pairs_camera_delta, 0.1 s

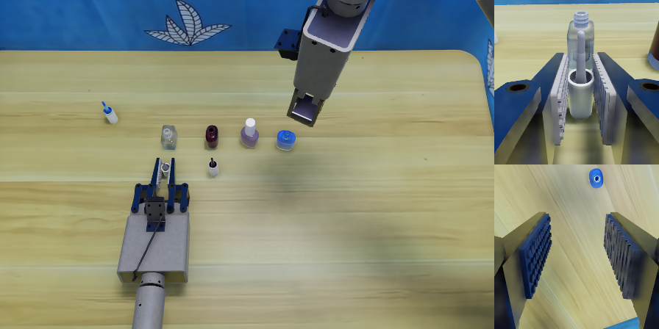R 82 -79 581, -2 32 95, 44 -85 29, 35. L -139 8 781, -2 -79 61, 100 -1 2, 15. Camera 777, 2 -33 -95

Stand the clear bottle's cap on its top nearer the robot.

R: position x=-1 y=-1 z=-2 rotation rx=+0.1 ry=-0.2 rz=+0.0 grip=+1 | L: position x=+1 y=+1 z=+2 rotation rx=-0.4 ry=+0.0 rz=+0.0 grip=-15
